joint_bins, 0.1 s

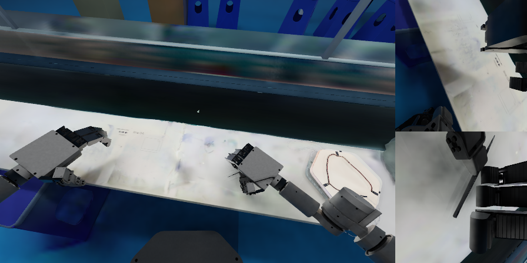R joints -94 72 -122 89 143 -16 31, 465 -212 32, 16 7 -98, -95 -25 -18, 0, tips -61 -85 117, -59 -92 117, -31 -92 94, -5 -90 65. L joints -95 -35 -54 109 -121 8 -92, 458 319 128, -3 4 -100, 100 -8 -4, 124, tips -62 49 146, -91 185 128, -72 217 121, -11 105 32. Camera 244 -41 623, 56 -1 -83, -1 -100 1

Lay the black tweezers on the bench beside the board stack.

124 123 138 128 130 122 130 0 128 128 128 128 128 128 128 128 128 128 128 128 128 128 128 128 128 128 128 246 128 128 128 128 128 128 128 128 128 128 128 128
